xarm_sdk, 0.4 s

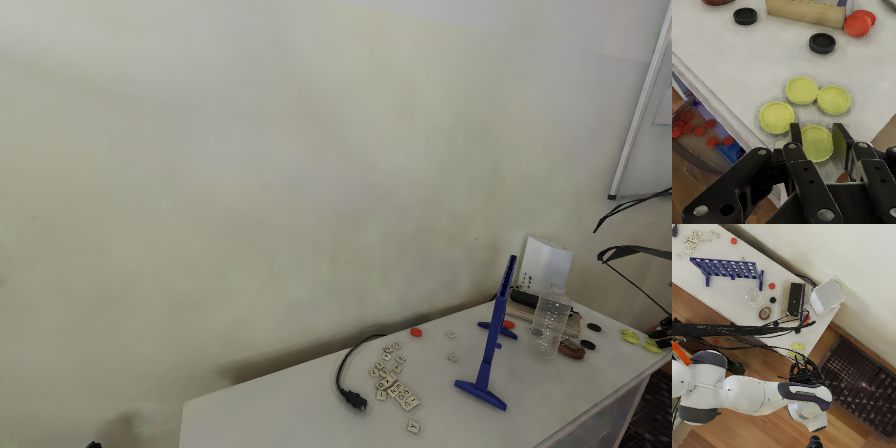R 367 -517 14, 51 61 -61, 76 -64 0, 31. Camera 115 542 539, 89 -34 -30, -36 -93 1
arm.set_servo_cartesian([366.6, -517.1, 14.3, 179.9, -52.5, 49.9])
arm.set_gripper_position(299)

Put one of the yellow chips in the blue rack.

arm.set_servo_cartesian([370.0, -501.7, 48.6, 176.5, -51.3, 55.0])
arm.set_gripper_position(0)
